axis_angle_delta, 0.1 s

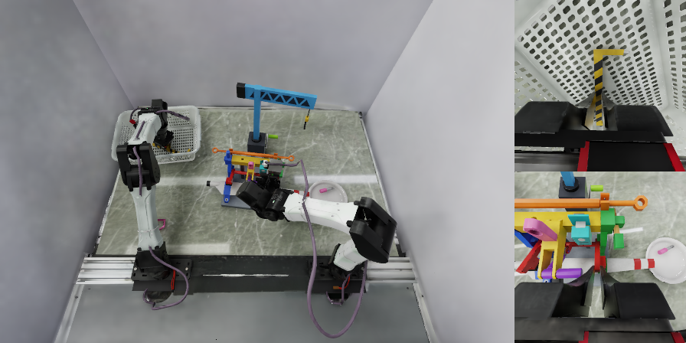R 270 -64 129, 86 -13 -49, -14 -99 1, 12. L 512 381 24, 17 34 -93, 92 -38 3, 13. Camera -150 -2 952, 50 -2 -86, 0 -100 2

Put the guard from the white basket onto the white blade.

right position: -0.4 0.1 -1.2; rotation: 0.12 -0.97 0.20 4.5; gripper: 0.5
left position: 0.3 0.0 0.0; rotation: -0.73 -0.60 0.34 1.5; gripper: 0.0
